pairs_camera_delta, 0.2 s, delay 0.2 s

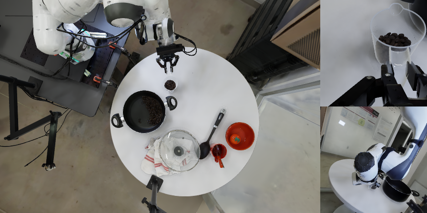R 51 -202 1253, 12 82 56, -99 15 0, 24. Camera 1333, 0 -5 -100

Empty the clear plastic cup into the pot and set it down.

position x=-3 y=-20 z=-105 rotation rx=-2.0 ry=-0.6 rz=-0.5 grip=-24
